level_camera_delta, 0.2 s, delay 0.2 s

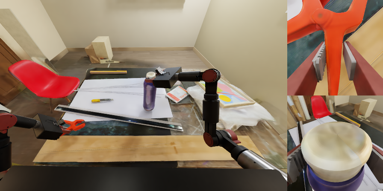R 43 348 470, -72 43 54, 60 0 80, 65. L -466 581 252, 23 94 24, 75 -2 -66, 21. Base. Head 0 47. Camera 659, 0 73 68, 100 0 0

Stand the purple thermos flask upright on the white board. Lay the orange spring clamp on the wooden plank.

R478500508500503500460 L494501478500506499479 B500500500 E500499
